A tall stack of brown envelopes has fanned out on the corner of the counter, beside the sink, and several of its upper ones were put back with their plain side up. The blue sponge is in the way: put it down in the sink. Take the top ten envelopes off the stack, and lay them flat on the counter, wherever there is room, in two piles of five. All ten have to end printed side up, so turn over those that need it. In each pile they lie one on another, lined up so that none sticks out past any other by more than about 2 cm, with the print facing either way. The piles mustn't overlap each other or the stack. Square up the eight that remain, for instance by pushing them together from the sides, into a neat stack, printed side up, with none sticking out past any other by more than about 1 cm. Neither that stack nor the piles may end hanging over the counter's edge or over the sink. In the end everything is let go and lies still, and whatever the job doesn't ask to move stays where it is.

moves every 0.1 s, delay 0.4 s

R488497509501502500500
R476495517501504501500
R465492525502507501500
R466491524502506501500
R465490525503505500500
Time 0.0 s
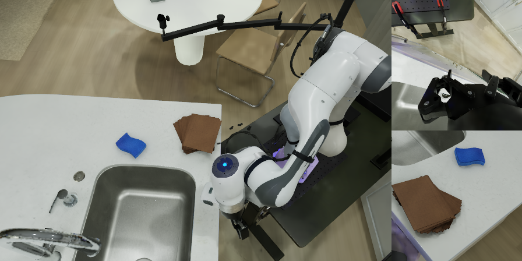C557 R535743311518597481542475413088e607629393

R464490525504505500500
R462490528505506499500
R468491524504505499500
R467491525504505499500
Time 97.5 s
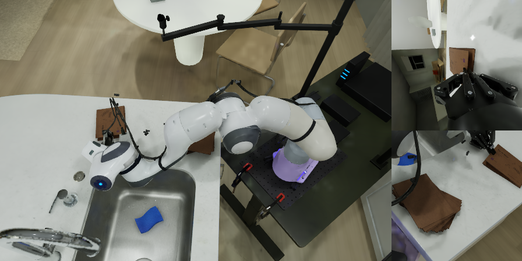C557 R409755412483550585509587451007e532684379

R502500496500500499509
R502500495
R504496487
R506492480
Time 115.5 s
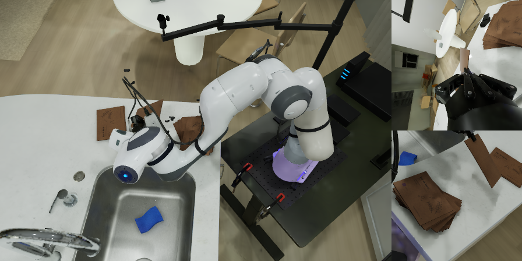C557 R451720407499549587540580455002e558647385

R442504514503489491498
R442504514503489491498
R442504514503489491498
R442504514503489491498
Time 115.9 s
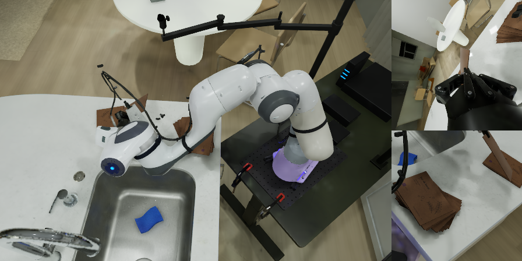C557 R437719411494550586553575460002e551653385

R441505514503489491498
R441505513503489491498
R455506509507480473498
R470507504511471457498
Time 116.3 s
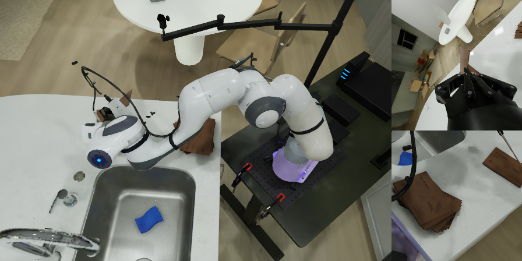C557 R423718416489551585564570467002e544661386

R482507499513466446498
R488505496512473457498
R491503495513471454498
R494503495514467448498
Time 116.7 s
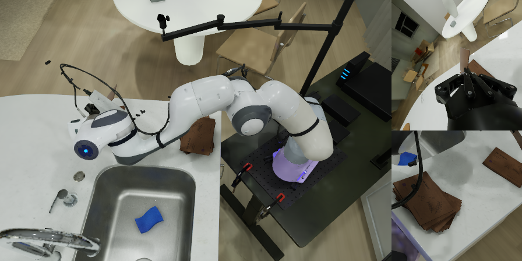C557 R410718420485553584579557478002e538671386

R496504495515464442498
R496505495512472455498
R497505495513471453498
R497505495514468447498
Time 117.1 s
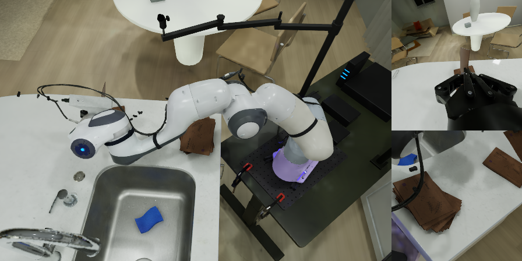C557 R407719421484553583599506515002e536675386

R497511496513471452498
R497518496511476461498
R498524496510481468498
R498527497509484472498
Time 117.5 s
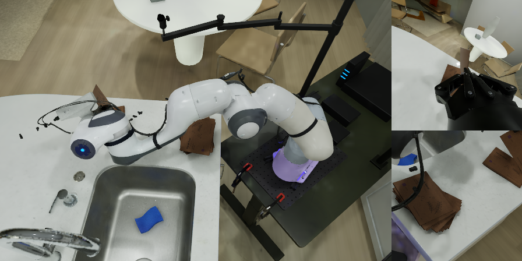C557 R407718420484553583584462540002e535675386

R498528497508484474498
R498528497508485475498
R497527497508484475498
R497527497508484476498
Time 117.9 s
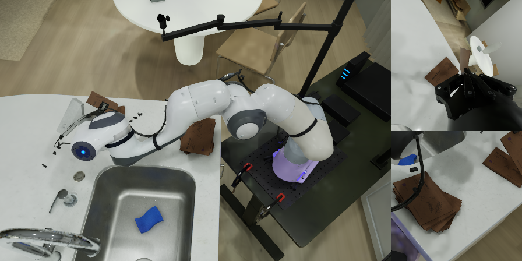C557 R407721420484552584550431553002e535676386

R497527497508484476498
R497528497507484476498
R498530496506487481498
R499531494505490486498
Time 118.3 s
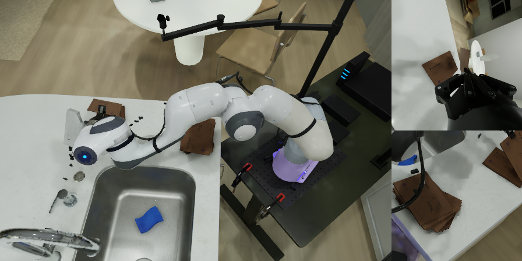C557 R407727420485552584523419554002e534678386

R500536489505493492498
R502539485504495495498
R502533486504497497498
R502532486503498499498
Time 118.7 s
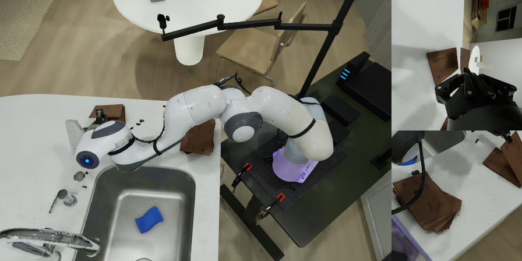C557 R407733420485552584498415553002e533680386

R502532487503499500498
R503535486
R504537486
R504535487
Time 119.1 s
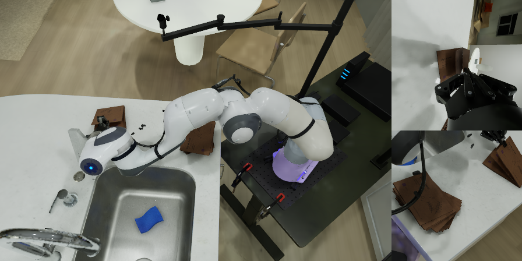C557 R408740418485552584491414551002e533681385

R504534489
R504532490
R504532491
R504533491
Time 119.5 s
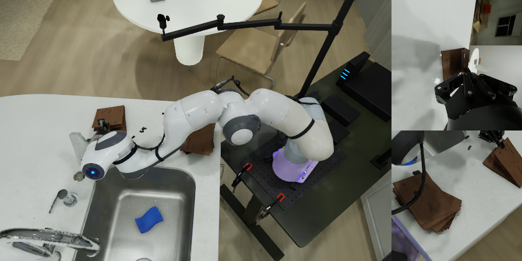C557 R408743417484551585490414550003e532683385

R504534491
R503532492
R503529493
R503527493
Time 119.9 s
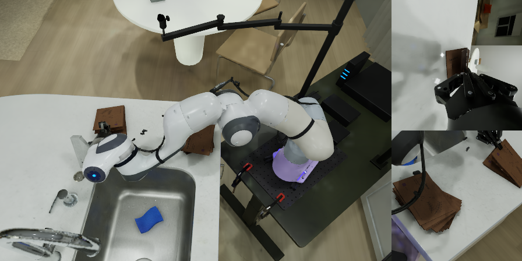C557 R408746416484550585490414549005e532684384

R503525494
R502524494
R502524494
R502522495
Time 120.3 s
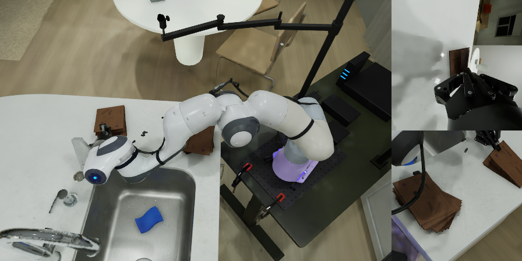C557 R408748415484550585490414549005e532685384

R502515496
R501507498500500500493
R500499500500500500492
R500496500500500500492
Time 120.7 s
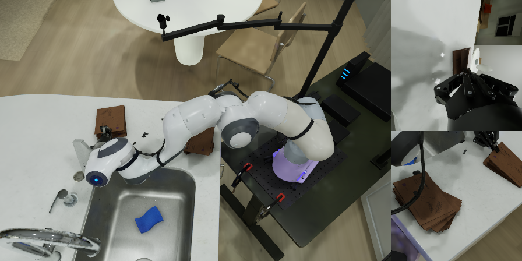C557 R409752414484550585490413549007e531685384

R500495500
R500495500
R500495500
R500495500
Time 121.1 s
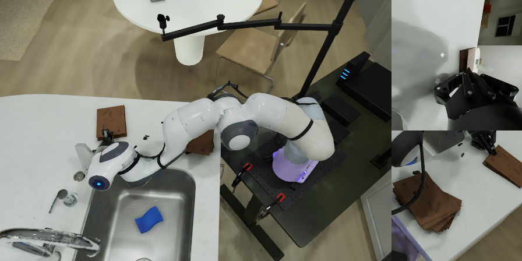C557 R409755413484550585490413549008e531687383

R500496500
R500496500
R500496500
R500496500
R500496500
R500497500
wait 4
R501501500500500499514
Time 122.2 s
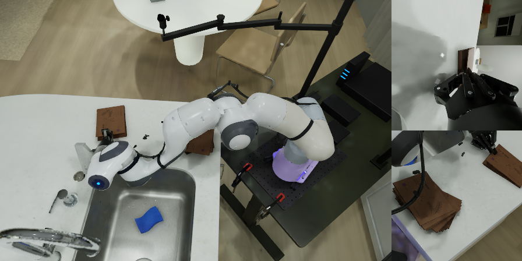C557 R409754413484550585491413549008e531687383

R501501500500500499508
R501501497500500499508
R502501494
R503500485
R505499477
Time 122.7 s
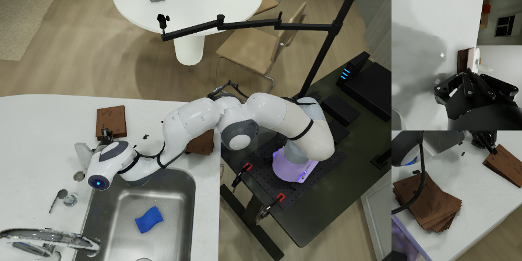C557 R409754413484550585491413549010e531687383

R507480472
R508461471
R507462480497513520500
R506469490493525540500
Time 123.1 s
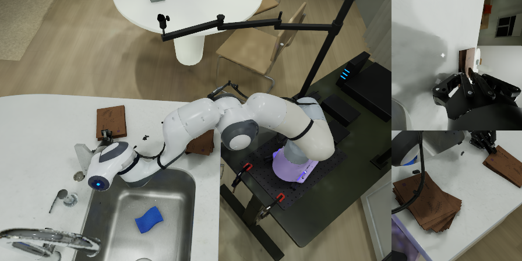C557 R409755411484550585490414549016e531686382

R505483499490535556500
R505493504489540563500
R504497505489542567500
R503497504490542567500
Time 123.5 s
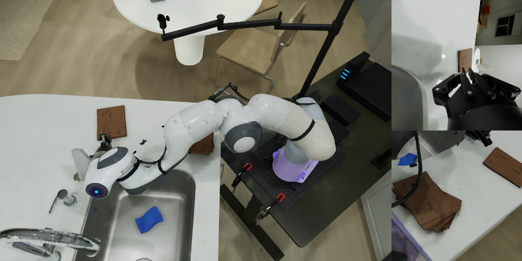C557 R410748403482551584499414552016e532684379

R502496502493532551500
R501496501493532552500
R500495501492534556500
R499495501490538564500
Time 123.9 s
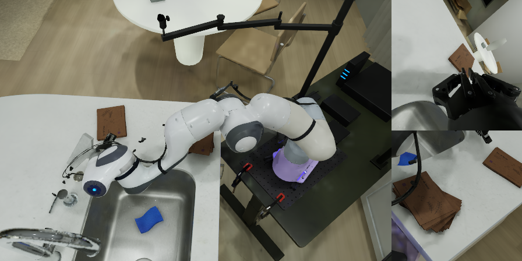C557 R411746403484552584562439550016e533683378

R498494501490540568500
R512490503491531552500
R526487506493523536500
R539484509494515523500
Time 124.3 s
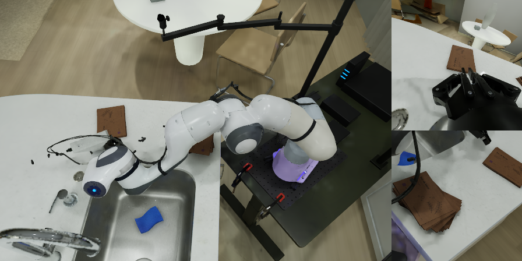C557 R412747403485551585596487525016e533683377

R536484510496510514500
R542484512496508511495
R547486514496507510495
R552487514495508510500
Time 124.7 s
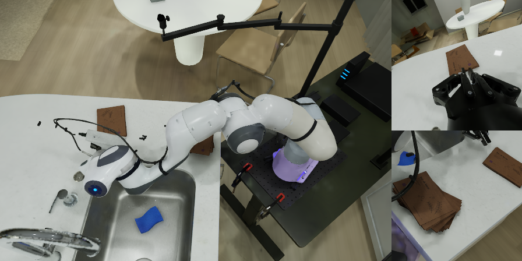C557 R414746403486552584594534494016e535679377

R543489512496506508500
R545488512496506508500
R547488512495507509500
R552488512495508510500
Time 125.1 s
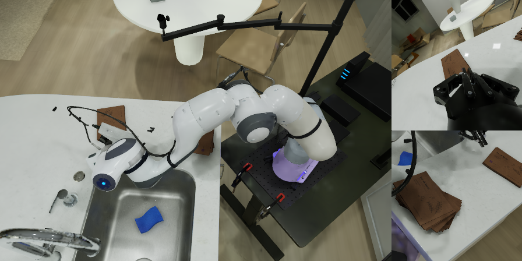C557 R424743405488555583589543484011e541667380

R542489510496506509500
R543489512495507509493
R545490513493509510493
R549491515492511511495
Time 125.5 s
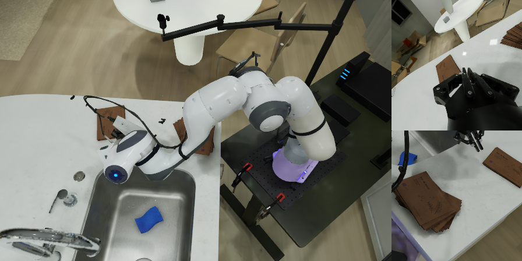C557 R436740407491558581585547476011e549656383

R538492513494508509500
R539492514493509509500
R541494515491511510500
R539495515491512510496
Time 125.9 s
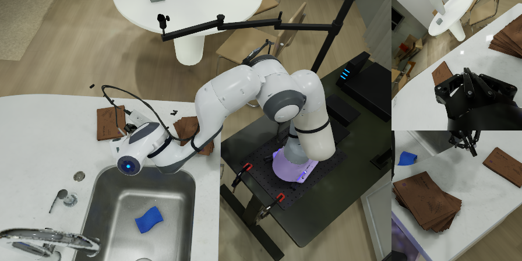C557 R447738410493562578579551466003e558647385

R542495519490514510496
R544496521488516511497
R535496517490513509500
R536497519490514510500
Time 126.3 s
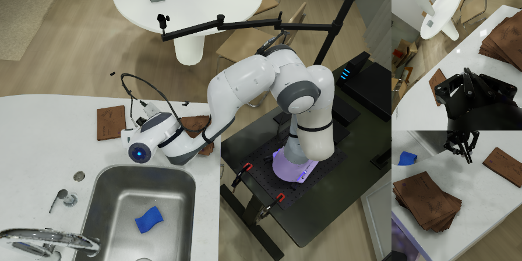C557 R458738413497568574572553455003e567641388

R537499519488516510500
R540502521486518511500
R541502524485520511500
R541502526485520511500
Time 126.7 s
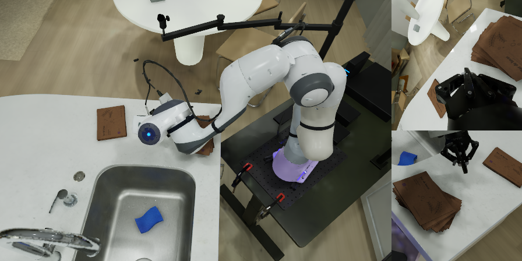C557 R470738419502575566560552439000e576636390

R540503525485521511500
R539503524485521511500
R538504523485521511500
R537503522485521511500
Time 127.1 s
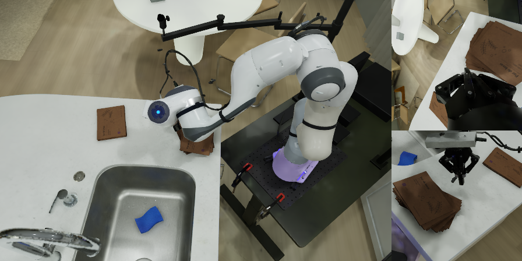C557 R480740425507584553544545422000e585633392

R537503522485520510500
R535503521486518509500
R531502519487516508500
R526501516489513508500
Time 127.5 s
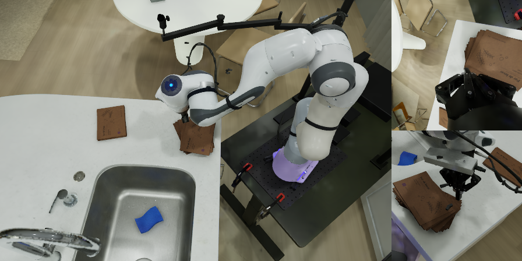C557 R491742432509593537522534409000e594630394

R516499510493508506500
R513498508495506505500
R511498506496505504500
R510498507496505504500
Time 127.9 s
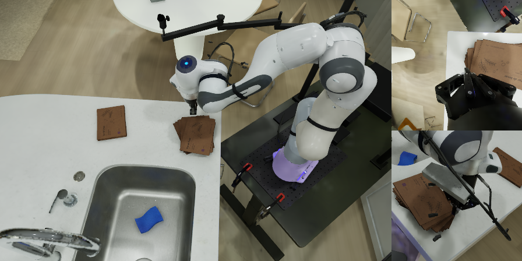C557 R502744438507598520501520402000e601629395

R509498508496504504500
R509497509496504503500
R508497508496504503500
R508497508497504503500
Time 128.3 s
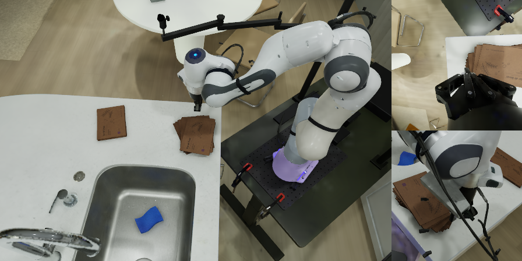C557 R506745440505599514492514401000e605629396

R507497507497503503500
R505497506499501502500
R503496505
R501496504
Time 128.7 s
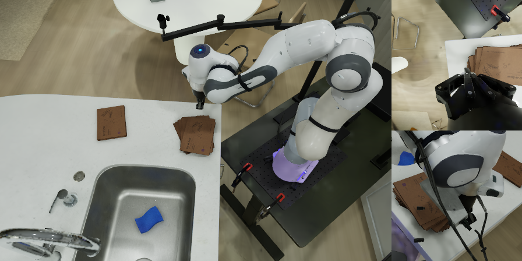C557 R508746442504600509486509401000e607629396

R500496503
R500496503
R500496503
R500497503
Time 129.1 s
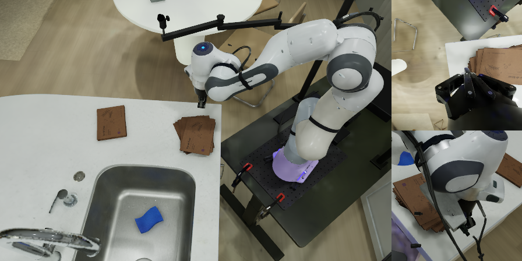C557 R510746443503600507484507402000e608629396

R500498502
hold
hold
hold
hold
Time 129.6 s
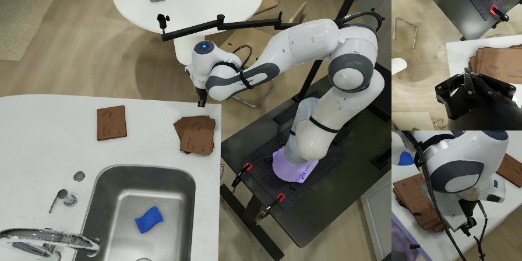C557 R510745443501600507484507401000e609629396

R500511501
R500521501
R500527501
R500530502
R498523498
R496515493
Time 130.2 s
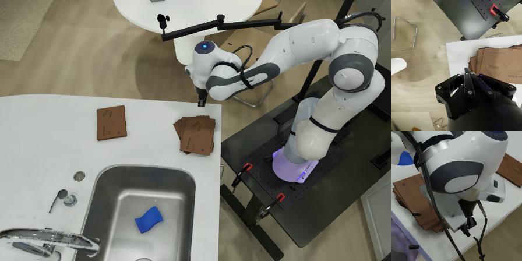C557 R510746443501600507485507401000e609629396

R494508487
R492504481
R491502473
R491501467
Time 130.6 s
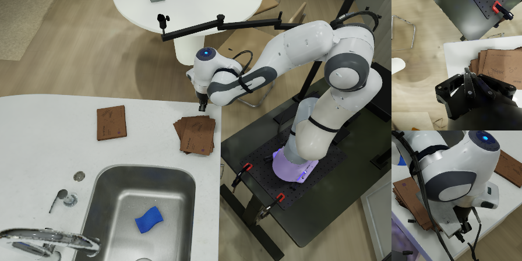C557 R511752443501600507485507401000e606629397

R493499464
R494497462
R496496462
R497495461
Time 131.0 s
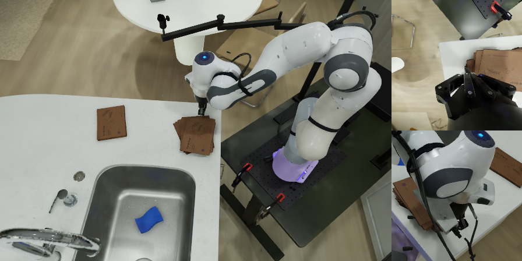C557 R509753438501600507486507401000e606629397

R499495460499503500500
R499495460499503499500
R500495459499503499500
R500495459499503499500
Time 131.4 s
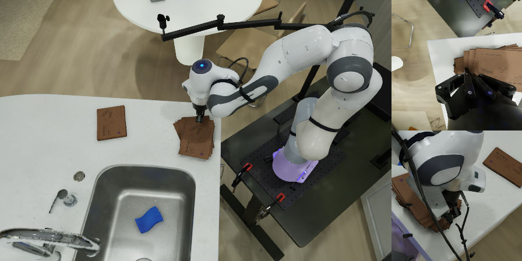C557 R507753429501600508487508401000e606629395

R500485460501503498500
R500475462504503497500
R498476461511503496514
R496481462518503495507
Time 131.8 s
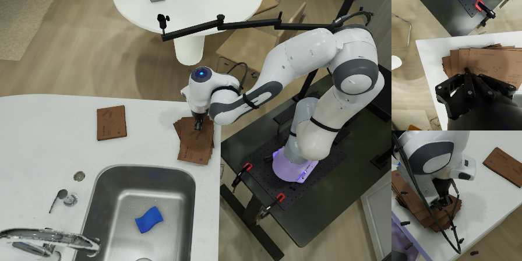C557 R505752419499600508487508401000e608629394

R494488463524503494509
R493494463526503494500
R490497464527503494508
R487499465527503494505
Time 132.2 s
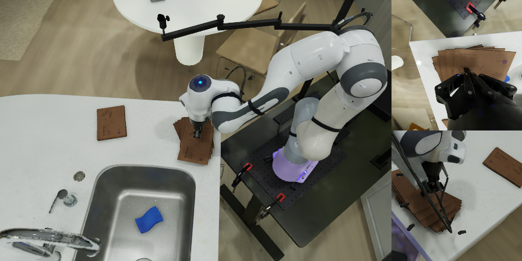C557 R505748408500599513486513402007e610629392

R484501465527503494508
R482501465527503494505
R481502463527503494508
R480502462527503495505
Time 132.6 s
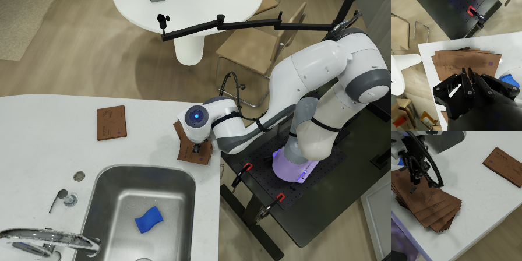C557 R505745397504593536487536408014e608629388

R480502463526503495509
R481503466523503496505
R483503470520503497500
R485503479514503498500
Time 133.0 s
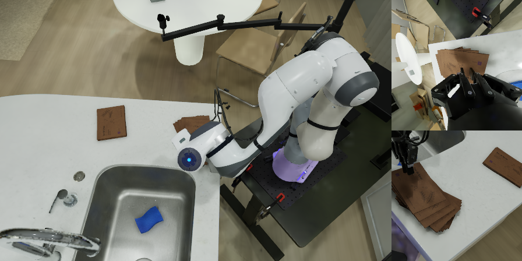C557 R503745387508580559489559420024e595631385

R487502482512502498505
R489500484511502499505
R491499485511502499500
R492499484511502499500
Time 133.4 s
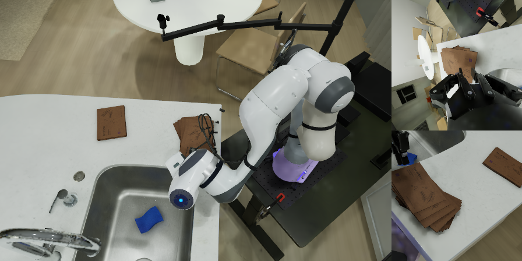C557 R500745379511566574491575434031e579635381

R492500483510501499500
R492500484510501500500
R492500484510501500500
R493500487508502500500
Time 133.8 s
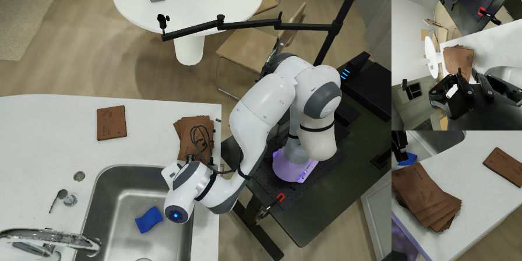C557 R499745376513559579492580441036e572639378

R494501490506502500500
R495501493504502500500
R495500495504501501500
R496499495503501501500
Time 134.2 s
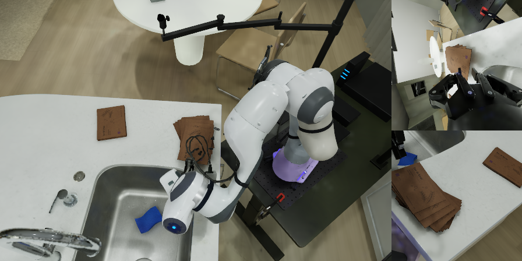C557 R498745372513553584493585447036e567642376

R496499495503501501500
R497500495
R498501496
R499501497
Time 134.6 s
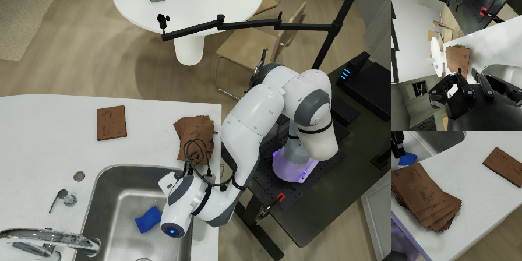C557 R497745372514552584493585448036e565643375

hold
hold
hold
hold
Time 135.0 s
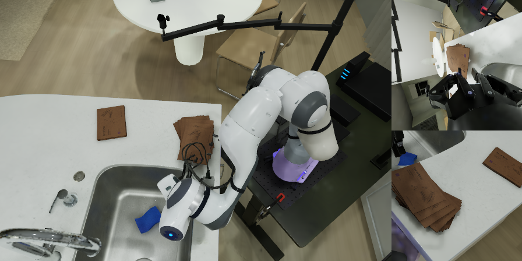C557 R497745371514550585492586450036e564645374

hold
hold
hold
hold
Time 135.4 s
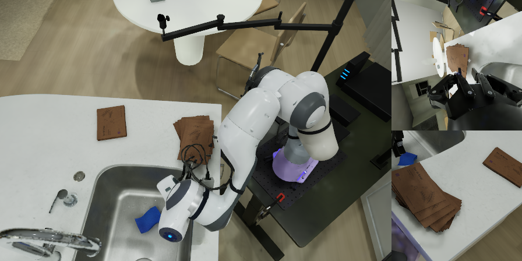C557 R496745370514550585492587451036e563645374

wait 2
R504511509500501500500
R506522516500503500500
R508527522500503500500
R506529525499503500500
R504523524
R502516522
R502510520
R502506519
R502503514
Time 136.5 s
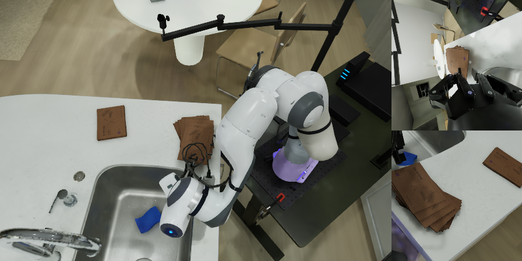C557 R499750375517549586492587452036e562645375

R501502510498499502500
R500501505498499502476
R500501502498499502476
R499499501498499502467
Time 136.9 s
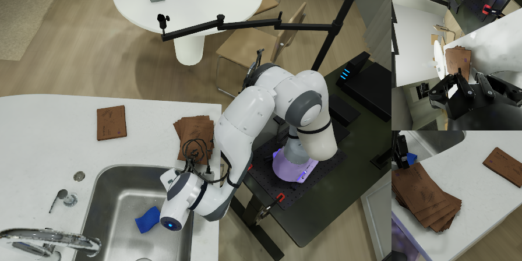C557 R499752381519548586492588453036e562645376

R499497500498499501476
R500485501498499501486
R500473502498499501493
R502457506498499500493
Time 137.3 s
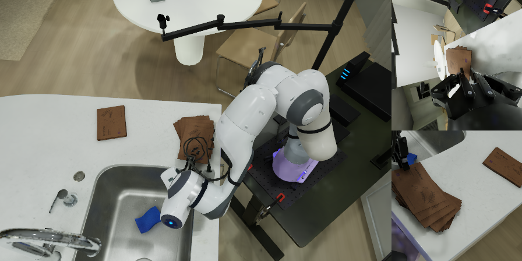C557 R500752382519548586491588453019e563644377

R504445509498499500493
R506437512497499499495
R508433515497500499500
R509453512496500499500
